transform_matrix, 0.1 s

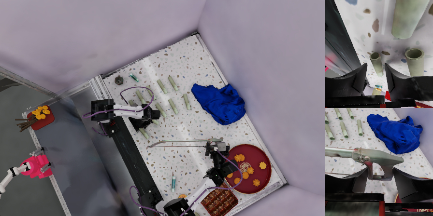R 473 -174 147, 46 78 -43, 88 -47 7, 71. L 155 140 26, -34 -4 -94, 94 -2 -34, 50. Camera 219 -13 1434, 9 13 -99, 84 -54 0
right matrix: 0.144 0.878 0.456 0.473 0.408 -0.473 0.781 -0.174 0.901 0.074 -0.427 0.147; gripper: 0.071
left matrix: 0.000 0.940 -0.341 0.155 0.999 -0.016 -0.042 0.140 -0.045 -0.341 -0.939 0.026; gripper: 0.050

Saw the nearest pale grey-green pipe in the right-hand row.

right matrix: -0.027 0.900 0.436 0.475 0.284 -0.411 0.866 -0.153 0.959 0.147 -0.244 0.187; gripper: 0.030
left matrix: 0.002 0.940 -0.342 0.155 0.999 -0.017 -0.041 0.140 -0.044 -0.341 -0.939 0.026
